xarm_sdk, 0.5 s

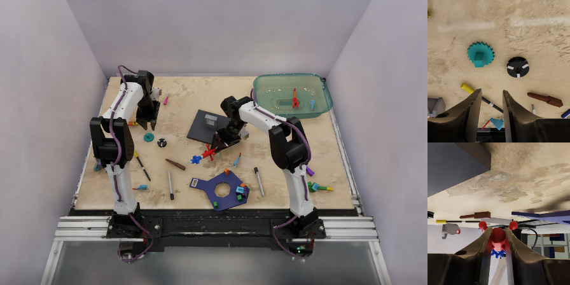R 302 6 61, -26 39 -88, -81 -58 -1, 18. L 397 282 94, 8 3 -100, -9 -100 -4, 28. Camera -155 12 954, 48 0 -87, 0 -100 0
right.set_servo_cartesian([302.5, 5.5, 60.7, -179.2, 27.8, -54.0])
right.set_gripper_position(178)
left.set_servo_cartesian([396.6, 281.7, 93.6, -177.8, -4.5, -5.2])
left.set_gripper_position(273)

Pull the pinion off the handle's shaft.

right.set_servo_cartesian([302.4, 5.5, 60.7, -179.2, 27.8, -53.9])
right.set_gripper_position(0)
left.set_servo_cartesian([361.3, 211.7, 125.9, -171.2, -10.8, -19.4])
left.set_gripper_position(369)
